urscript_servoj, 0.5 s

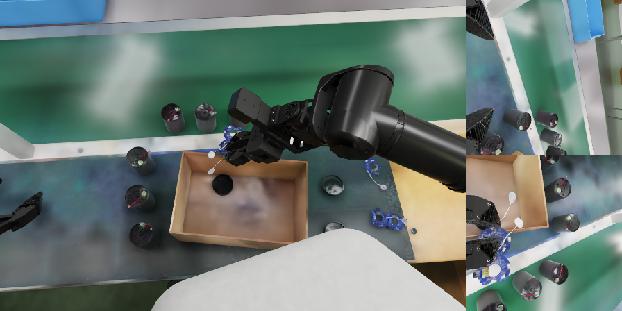R joints -63 -38 65 -113 -62 65 10, 434 21 177, 18 56 -81, 95 -32 -1, 15. L joints 13 17 46 -132 -19 56 -80, 371 463 218, 75 -26 -60, -35 -94 -2, 92. Camera 148 28 861, 38 -2 -93, -7 -100 0
servoj([-1.1042, -0.6630, 1.1425, -1.9723, -1.0808, 1.1306, 0.1736]) # right
rq_move(214) # right
servoj([0.2234, 0.2885, 0.8105, -2.3045, -0.3235, 0.9730, -1.3944]) # left
rq_move(0) # left

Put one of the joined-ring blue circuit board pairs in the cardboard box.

servoj([-1.1407, -0.6408, 1.2034, -2.0048, -1.0172, 1.0992, 0.2582]) # right
rq_move(231) # right
